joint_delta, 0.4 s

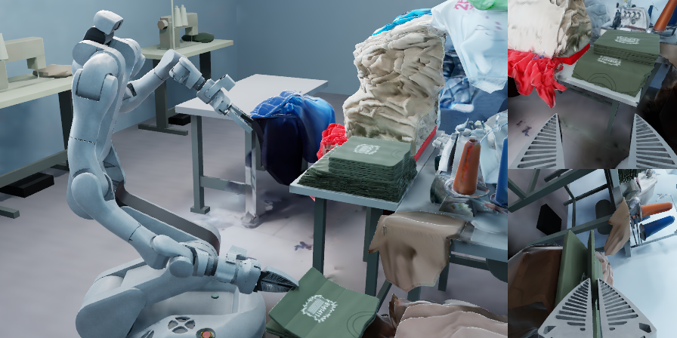R joints -84 -14 15 -71 -70 26 -7, 421 -362 -104, 95 10 -30, 32 -20 93, 9. L joints 102 36 -49 -151 -107 74 51, 278 353 182, 76 0 -65, 0 -100 -1, 119. Base. Camera 332 -1859 806, -2 94 -34, 100 2 0

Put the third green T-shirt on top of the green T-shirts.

R501501492522486499469491 L500500500500500500500501 B500500500
